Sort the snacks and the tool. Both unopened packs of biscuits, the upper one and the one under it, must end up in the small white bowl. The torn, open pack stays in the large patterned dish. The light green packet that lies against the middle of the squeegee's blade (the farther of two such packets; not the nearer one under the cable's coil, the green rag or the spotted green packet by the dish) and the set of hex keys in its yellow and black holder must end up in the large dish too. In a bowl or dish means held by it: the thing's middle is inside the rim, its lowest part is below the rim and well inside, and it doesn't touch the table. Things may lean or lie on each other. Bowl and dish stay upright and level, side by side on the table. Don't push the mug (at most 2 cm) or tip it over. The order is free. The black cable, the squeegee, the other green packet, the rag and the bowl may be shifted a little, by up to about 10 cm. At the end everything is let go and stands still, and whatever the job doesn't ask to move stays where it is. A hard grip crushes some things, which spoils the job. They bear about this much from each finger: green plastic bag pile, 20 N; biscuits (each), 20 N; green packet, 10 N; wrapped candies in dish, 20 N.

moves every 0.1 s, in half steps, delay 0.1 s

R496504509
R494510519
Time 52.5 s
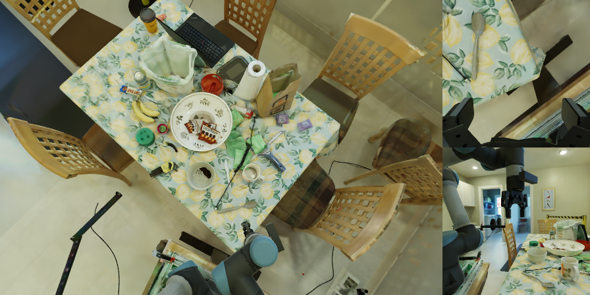C576 R528763229498600500537501407085

R484524547500506500500
R472536573500508500500
R458556612500516500500
R444574644500520500500
R434588672500526500500
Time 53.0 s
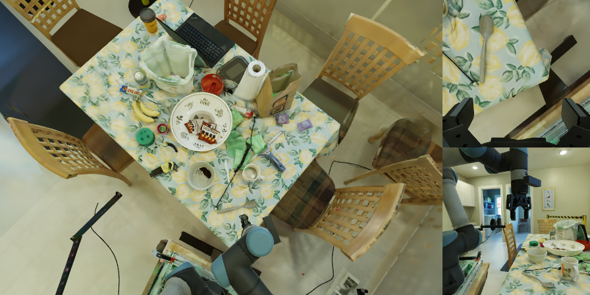C576 R525767239498600500532501405085

R426598690500532500500
R421604701500536500500
R419606707498540499500
R417608710498544499500
R416608712498546499500
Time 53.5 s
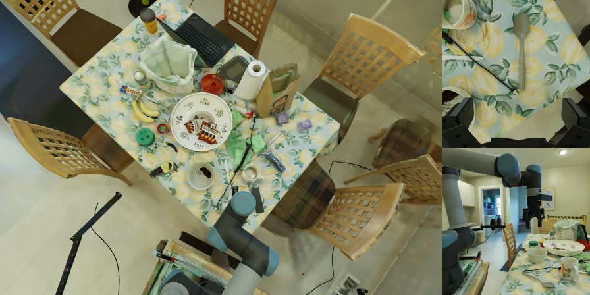C576 R515782269499600500515500401085

R416608712498546499500
R416610712500548500500
R417610710500548500500
R417610710500548500500
R417610710498546499500
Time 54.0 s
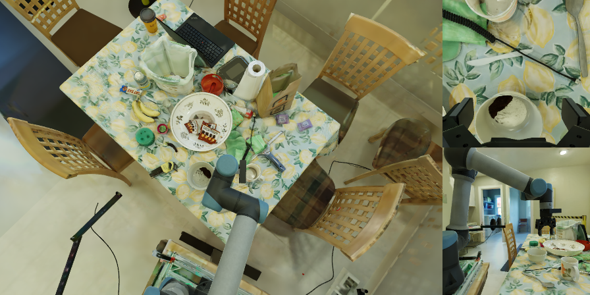C576 R503797301499600500490500400085

R417610710498544499500
R418610709498542499500
R419608707499540497500
R425602692499534497500
R430594675498530499500
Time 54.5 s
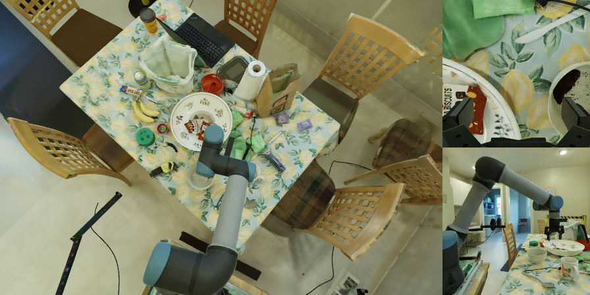C576 R492812332500600500468500405085

R441582646498522499500
R448570624498518499500
R460554592498512499500
R470542568498508499500
R480530541
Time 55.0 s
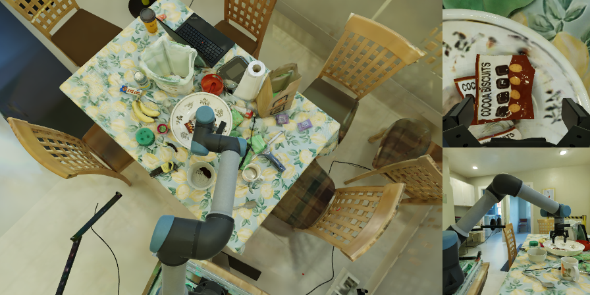C576 R484822353500600500459500409085

R488520523
R492514509
R495510502
R496508498
R496506498
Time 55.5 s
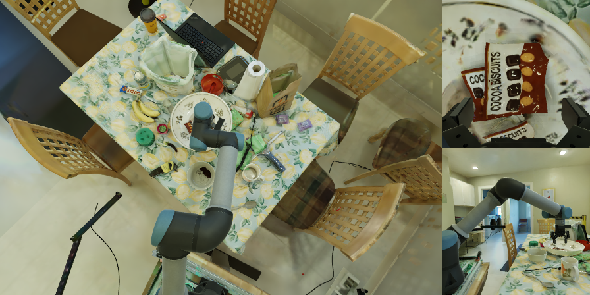C576 R483824356500600500458500409085

R497504497
hold
hold
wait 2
R503512499503500499500
R506522502505500498500
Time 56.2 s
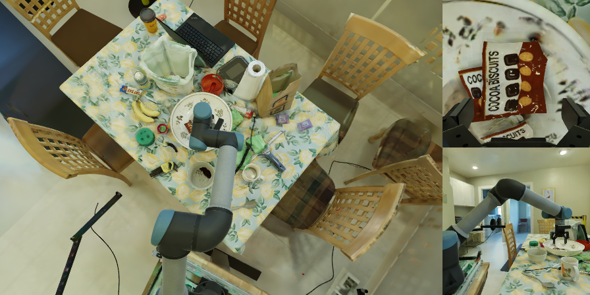C576 R483825355500600499458500409085

R507544503508500497500
R511564505508502497500
R509566504507502499500
R507562503
R506550502
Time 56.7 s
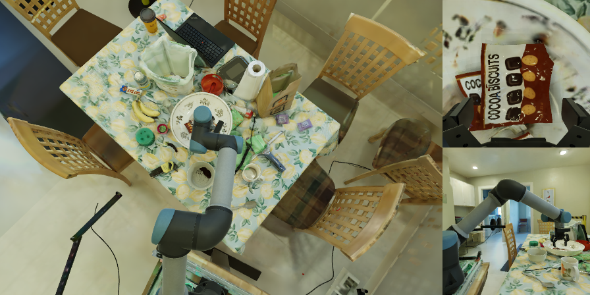C576 R483832356502600503457503410085

R506540501
R506536501
R506534501
R506532502
R506530502
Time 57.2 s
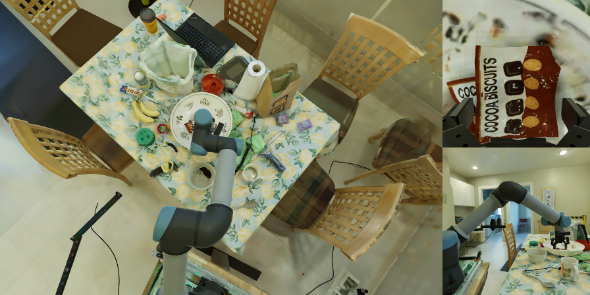C576 R484838356502600504457504410085

R506522502
R504516500
R504510500
R504506500
R504504500500500500494
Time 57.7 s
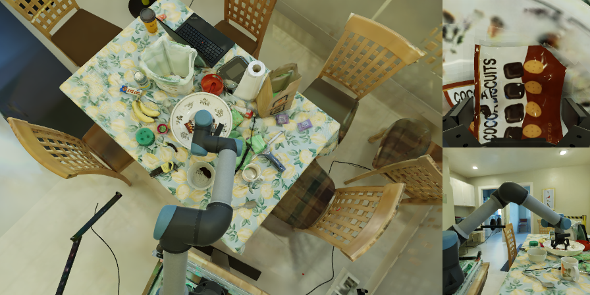C576 R484840356502600504457504410085

R504504500500500500494
R504502500500500500494
R504502500
hold
hold
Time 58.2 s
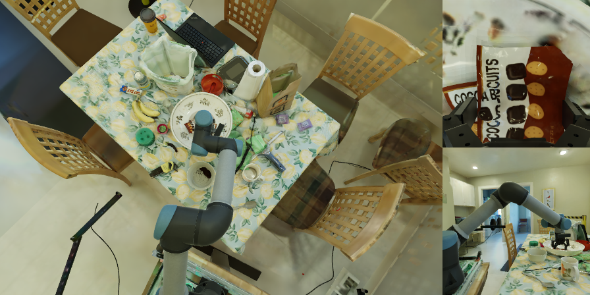C576 R484840356502600504457504410079

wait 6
R497488501
R497478501
R499446497
R497414497
R497394488
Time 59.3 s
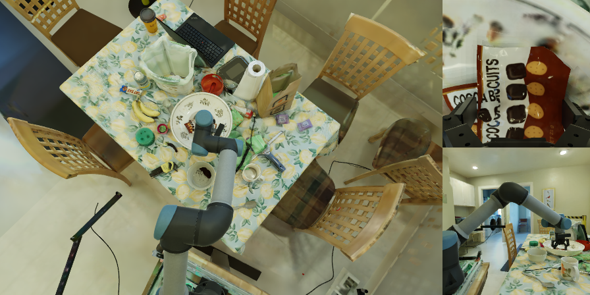C576 R484838355502600503457503410079

R495384481
R496400479
R497418477
R496444483
R498464488
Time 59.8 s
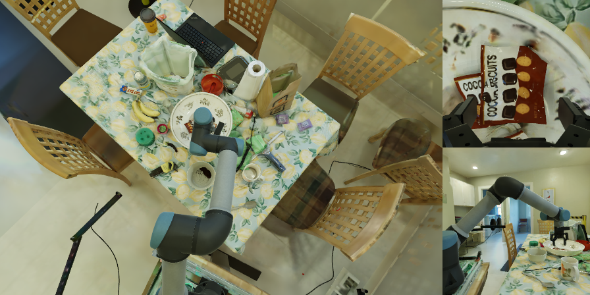C576 R484825352502600503457503410079

R498478495
R499484497
R500486500
R499488502
R499488502
R499488502
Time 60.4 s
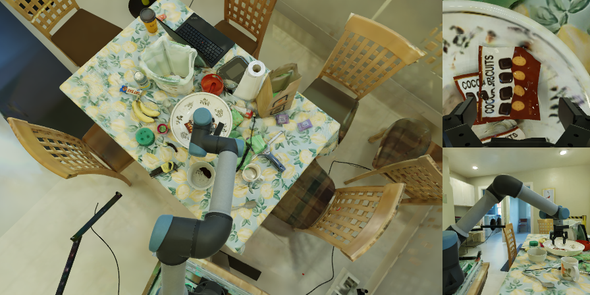C576 R484824351502600503457503410079

R499490502
R500494500
hold
hold
hold
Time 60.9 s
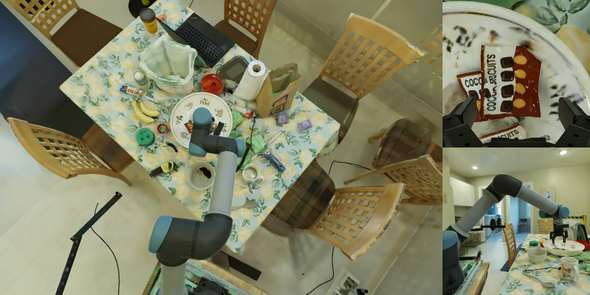C576 R484822352502600504457504410079

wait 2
R502510505497500503506
R505516509494500508506
R510538517484500526506
R515558526476500540506
R513572525477500538500
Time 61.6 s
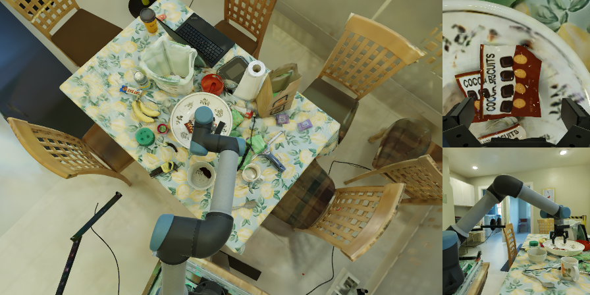C576 R484824353496600500457498410085

R510580522483500530500
R507570514489500519500
R503560508493500510500
R503542503498500506500
R501528503
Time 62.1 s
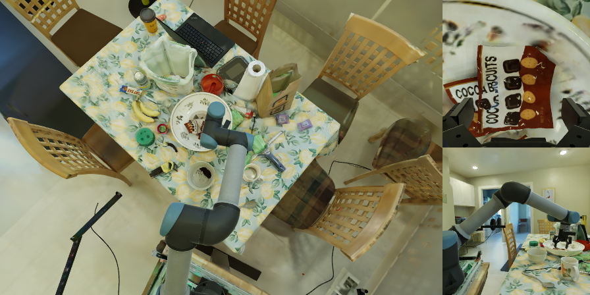C576 R485834355483598493458486410085

R502518501
R502514501
R503512499
R503512499
R503510499
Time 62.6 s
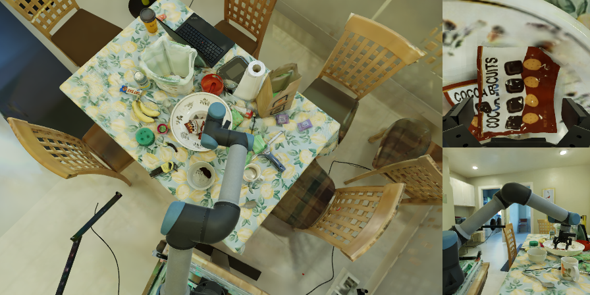C576 R485835355483598493458486410085

R503508499
R500504500
hold
hold
hold
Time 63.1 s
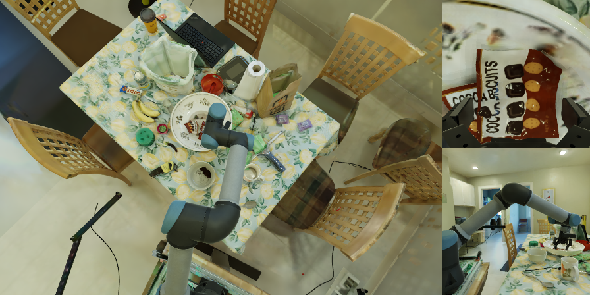C576 R485837355483598492458486410085

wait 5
R499500502
hold
R497504501
R497506501
R497508501
R497510501
R496512500
R496512498
R496512498
R496512498
R494514498
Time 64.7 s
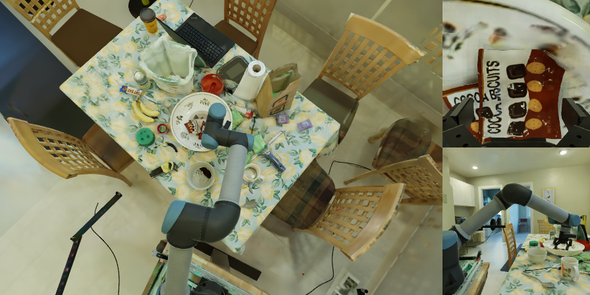C576 R485837356483598493458486410085

R495514496
R495516496
R495516496
R495516496
R495516496
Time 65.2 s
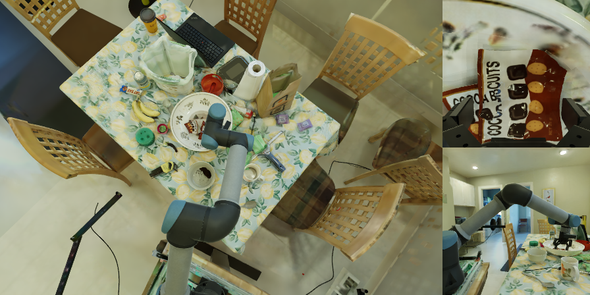C576 R485838356483598493458486410085

R495516496
R495514496
R495514496
R495512496
R495512496
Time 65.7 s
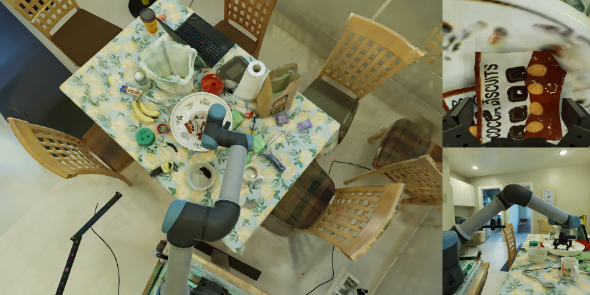C576 R485839356483598493458486410085

R495510496
R495510496
R495508496
R497506497
R497504497
hold
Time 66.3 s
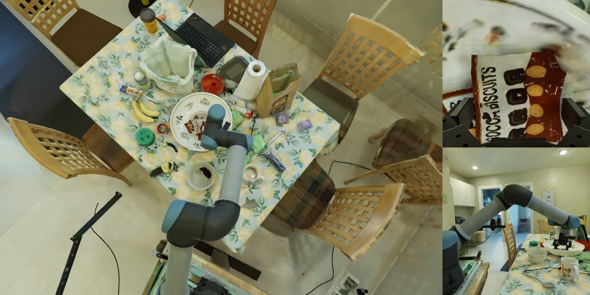C576 R484840355483598493458486410085

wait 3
R500498500
R501496503
R501496503
R499494502
R497494501
R497494503501500498500
R497492503
R498494504504498495500
R499496502508496492500
R502496501509494489500
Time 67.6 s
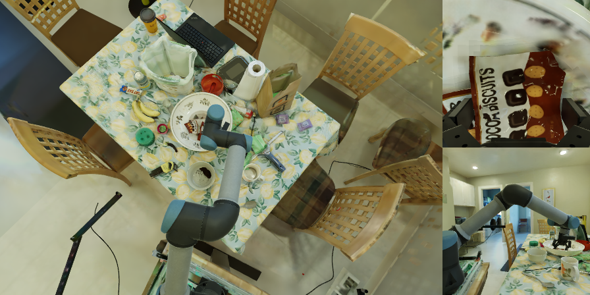C576 R483841355484598493459487410085

R504496502510494487500
R504494502509494489500
R504492502508496491500
R503490503507496494500
R503490503504498495500
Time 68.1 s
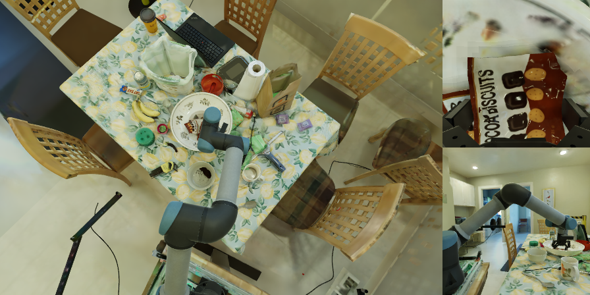C576 R483842355489599497460492409085

R503490503
R504490502
R504488502
R504488502
R504488502
R506488502
R506486502
R504484502
R504484502
R504484502
R504486502503500499494
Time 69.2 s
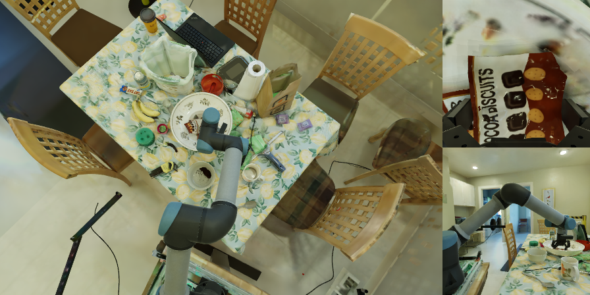C576 R483841355490599497461493408085

R504486502503500499494
R504488502503500499494
R503490503
R503494503
R503496503
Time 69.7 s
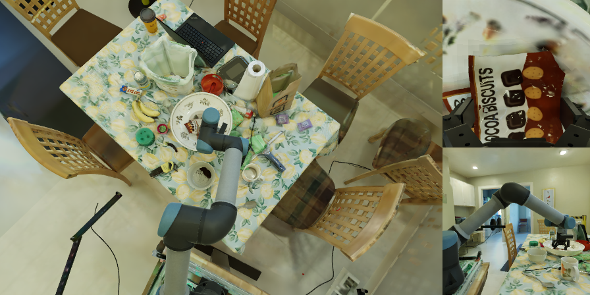C576 R483840355490599498461494408079

R503498503
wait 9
R499504497
R499504497
R499504497
R499504497
R499504497
R499504497
hold
hold
hold
hold
hold
hold
hold
R499488502
R499478502
R501448498
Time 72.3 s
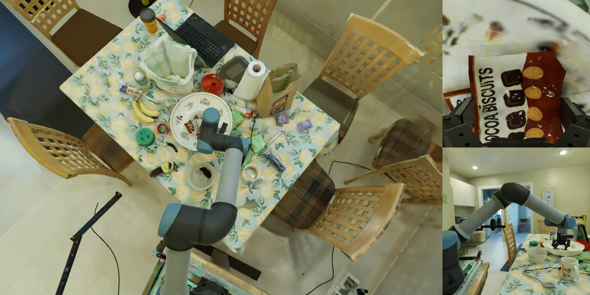C576 R484840355490599498461494408079

R499416497
R498398488
R498390480
R499406478
R497424477
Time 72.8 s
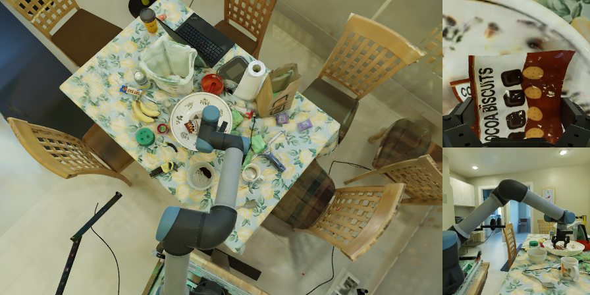C576 R483829353490599498461494408079

R499448482
R498468488
R501478494
R501484498
R500488500
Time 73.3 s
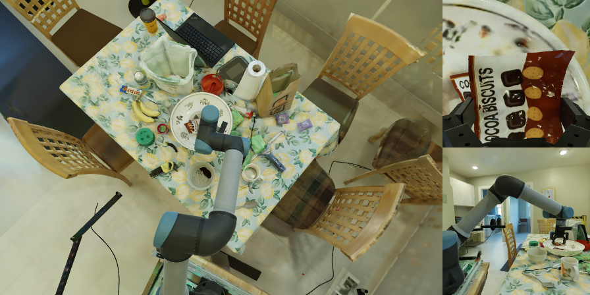C576 R483824351490599498461494408079

R502488501
R500490500
R500492500
R500494500
hold
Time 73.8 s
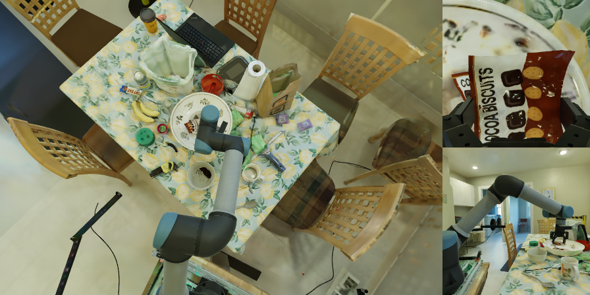C576 R483823351490599499461495408079

hold
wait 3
R500498489498500499500
R499492478497500497500
R494482443495500487500
R491472411493498477500
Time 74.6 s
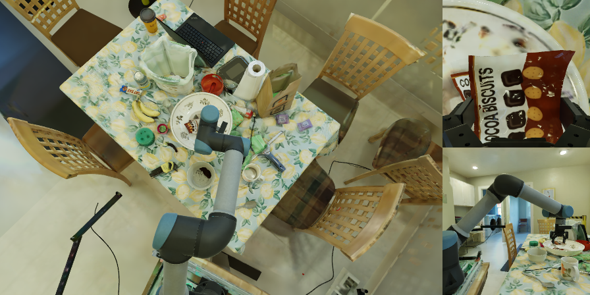C576 R483822349491600498460494408079

R486470361487498459500
R482472322481498444500
R479478292478498431500
R478486275476498424500
R480512286480498435500
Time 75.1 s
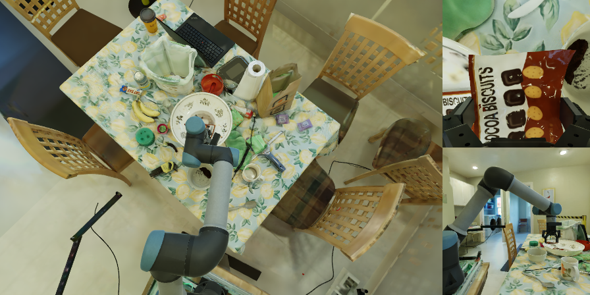C576 R481818325516598489460496408079

R481538304485498445500
R485572354490498463500
R488598397494498478500
R492602438498498488500
R493598466
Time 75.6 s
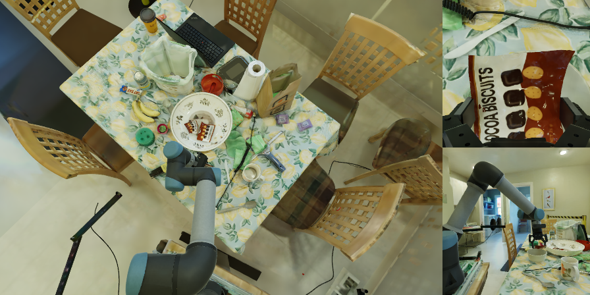C576 R479827301538591482460499408079

R495582482
R495568491
R496548494
R497532497
R497520497498500499506
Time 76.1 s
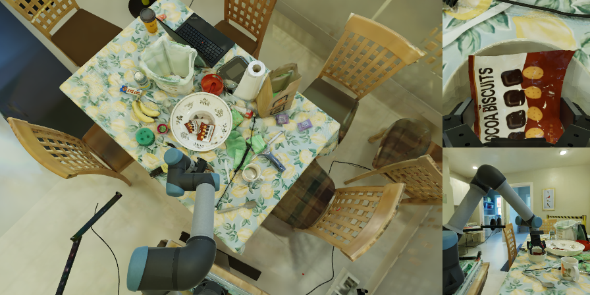C576 R479837299538591483461500408079

R496514498498500499506
R496510498498500499506
R496508498498500499506
R496506498
R497504501
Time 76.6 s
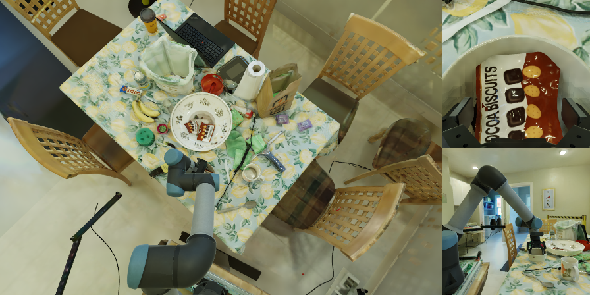C576 R479838299538591482460499408085

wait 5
R500488500
R500474500
R501438503499490502500
R501404507499480506500
R501388538497456512490
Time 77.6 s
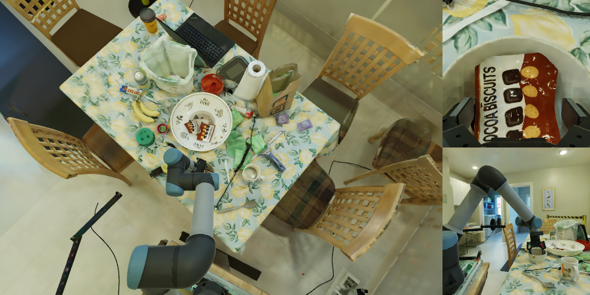C576 R478835299539590482462498407085

R504384567494436519490
R507412610491408526490
R510440642486386531490
R512466667484368537500
R513484680482354540500
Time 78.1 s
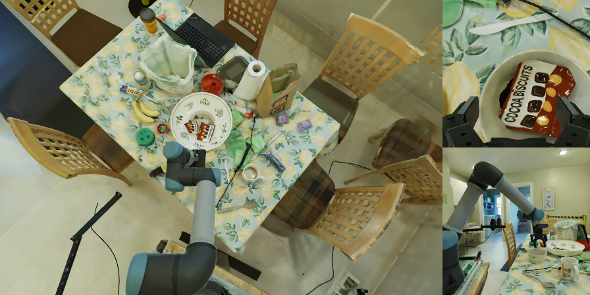C576 R478823313533594492505490401075

R514496689483348543500
R515500692483344543500
R515504692484350541500
R515504692485356539500
R514504674487378534500
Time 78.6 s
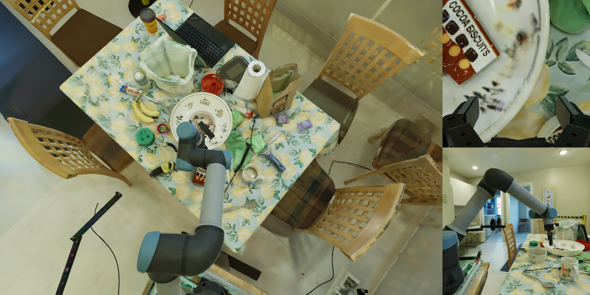C576 R479823340513599501574491434075

R513504654490400528500
R512502617493430521500
R512502588496452514500
R511500555499472508500
R508498532500484504500
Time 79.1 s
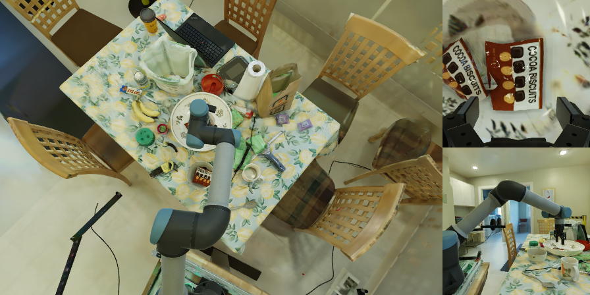C576 R480824360501600499596499471075

R508498517501492503500
R507498509
R507496505
R507496503
R506496501
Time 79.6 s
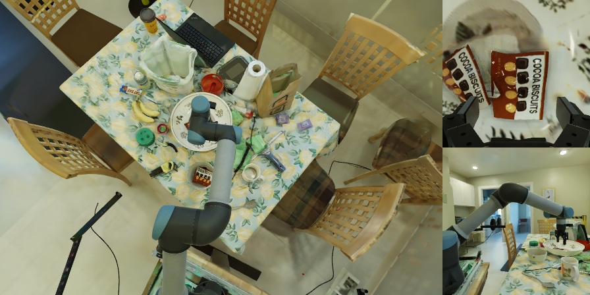C576 R481824362500600499597500475075

R504498500
hold
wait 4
R498508499
R498518499
R497548501500502500500
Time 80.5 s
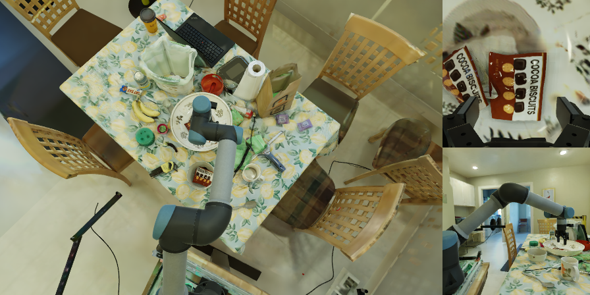C576 R481824362500600500597500475075

R497578501
R497598501
R498608499
R496596498
R496580498
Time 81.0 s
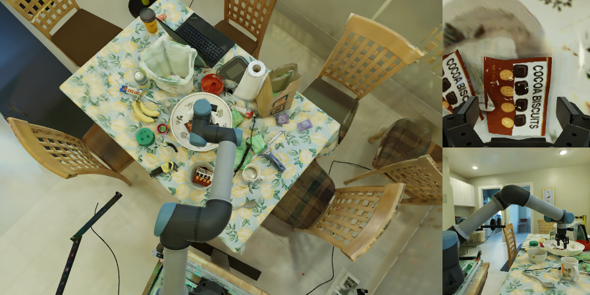C576 R481835362500600500597500474075

R496556498
R496538498
R497524497
R497516497
R497512497497502501486
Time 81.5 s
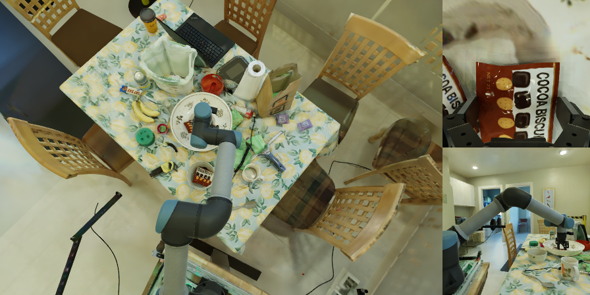C576 R481841362500600500597500474075

R496508498498502499486
R496502498500502500486
hold
R499494502
R499494502
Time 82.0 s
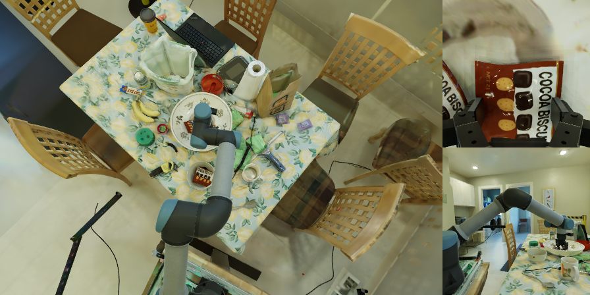C576 R481843362500600499596500473061

R500494500
R500494500
R502494501
R502494501
R501496503
R501496503
R501486503
R502476501
R501448498
R502422496
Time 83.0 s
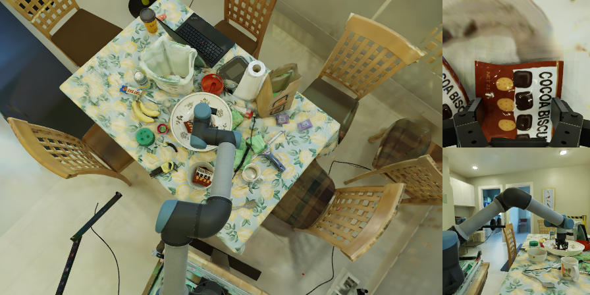C576 R481841362500600500596500473061

R501408487
R499402478
R500418476
R499436473
R500462480
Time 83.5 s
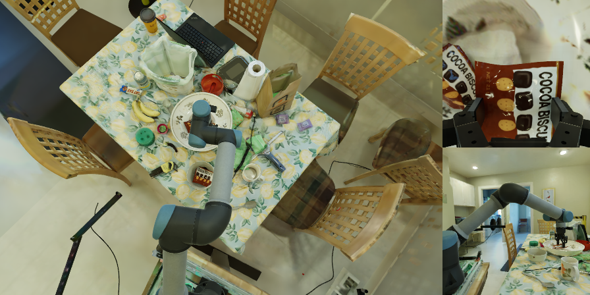C576 R481828359500600500596500473061

R502480486
R501492492
R502498494
R502502496
R503502497
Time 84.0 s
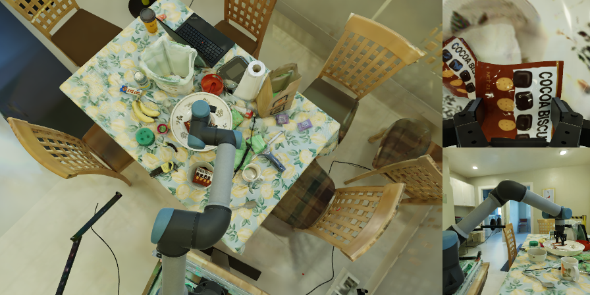C576 R481825358500600500596500473061

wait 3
R502496490
R500490480498500499500
R496482448497500497500
R495472421496500494500
R492470374495500487500
R488470338493500482500
R483478305491500476500
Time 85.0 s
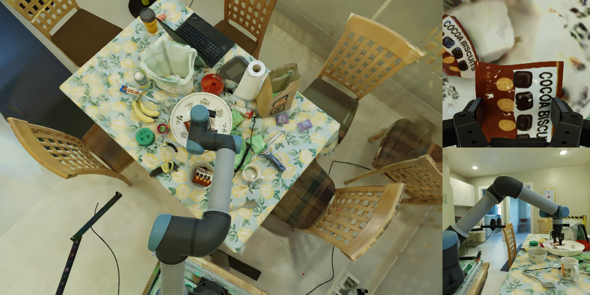C576 R480822346503600498596496473061

R481484282490500474500
R480492280491500476500
R481498282491500476500
R482524316493500482500
R485550345495500487500
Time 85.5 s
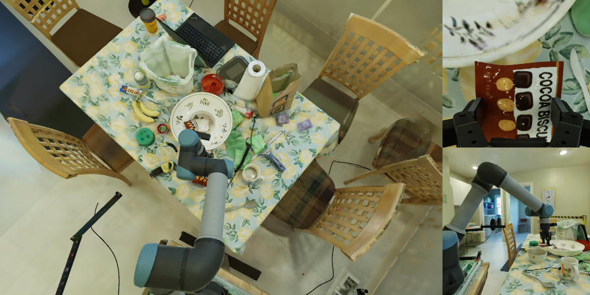C576 R478820314515598492595483474061

R489570395497500492500
R492584433
R494576463
R495566482
R495548491
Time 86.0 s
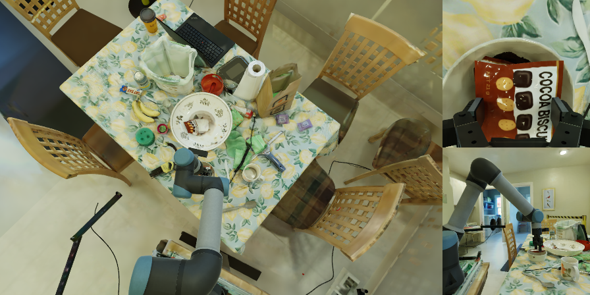C576 R477830301519598491594480474061

R495532496
R496520498500498500514
R496512498500498500514
R496508498500498500514
R498504499500500500514
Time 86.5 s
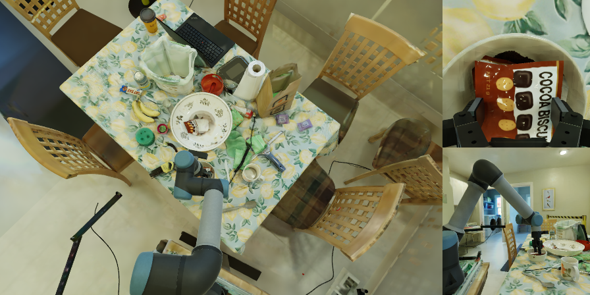C576 R477834301519598491594480474072

hold
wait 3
R500486500
R500476500
R499448502500504500500
R498422504502506501500
